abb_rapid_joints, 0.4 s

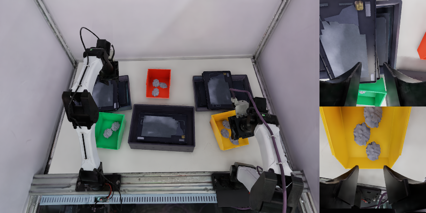R joints -11 59 43 -55 -9 -23, 187 -333 95, 36 8 -93, 23 -97 0, 51. L joints -5 128 124 -66 -3 -8, 481 271 133, 35 1 -94, 8 -100 2, 44. Camera -174 -1 953, 52 3 -85, -1 -100 -3
T_ROB_R: MoveAbsJ [-11.4,59.0,43.0,-54.5,-9.0,-23.2], vmax, fine, tool0;
T_ROB_R: g_MoveTo 50.9;
T_ROB_L: MoveAbsJ [-4.7,127.8,124.0,-66.2,-2.9,-8.4], vmax, fine, tool0;
T_ROB_L: g_MoveTo 43.9;

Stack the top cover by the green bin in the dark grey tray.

T_ROB_R: g_MoveTo 52.1;
T_ROB_L: MoveAbsJ [-5.8,131.1,118.2,-62.9,-3.8,-11.2], vmax, fine, tool0;
T_ROB_L: g_MoveTo 43.7;
